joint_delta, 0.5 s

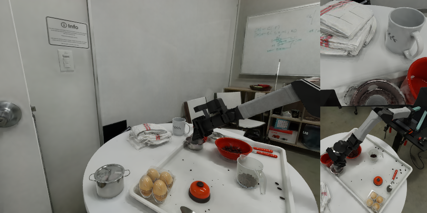R joints -7 161 127 0 0 0, 678 -89 61, 82 -11 -56, -13 -99 1, 36. Camera 347 613 424, 61 -75 -25, -77 -64 1

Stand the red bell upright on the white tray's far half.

R499469499494498501514
